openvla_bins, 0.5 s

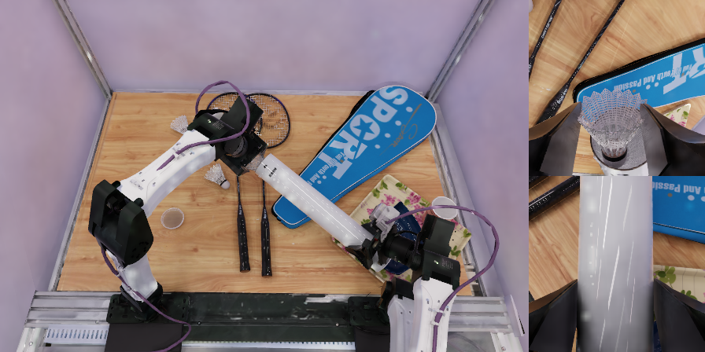R 231 155 894, -73 -28 62, 61 -68 40, 64. L -34 -47 940, 10 1 100, 69 -72 -6, 53. Camera 982, 1 -50 -86

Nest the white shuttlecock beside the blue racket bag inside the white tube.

128 128 128 128 128 128 126 133 133 127 119 138 129 217
